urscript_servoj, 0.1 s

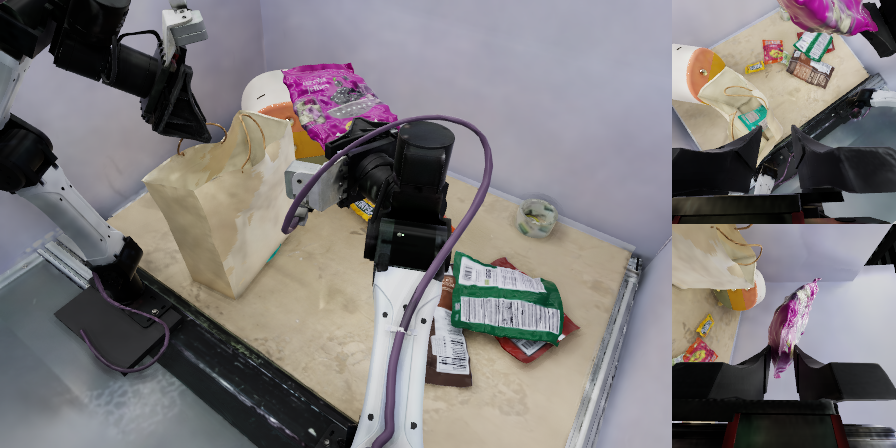R joints 24 57 71 -20 -44 -91, 259 -85 439, 37 92 -10, 10 7 99, 33. L joints -59 73 120 -85 -19 -17, 163 127 432, 66 -48 -58, -56 -83 4, 44. Camera -184 -364 819, 56 39 -73, 58 -82 0
servoj([0.4210, 0.9957, 1.2305, -0.3539, -0.7620, -1.5907]) # right
rq_move(159) # right
servoj([-1.0378, 1.2772, 2.1022, -1.4794, -0.3290, -0.2901]) # left
rq_move(126) # left

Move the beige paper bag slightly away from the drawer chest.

servoj([0.4487, 1.0162, 1.2722, -0.3627, -0.7476, -1.5863]) # right
rq_move(191) # right
servoj([-0.8250, 1.3537, 2.2304, -1.5315, -0.1103, -0.2754]) # left
rq_move(46) # left
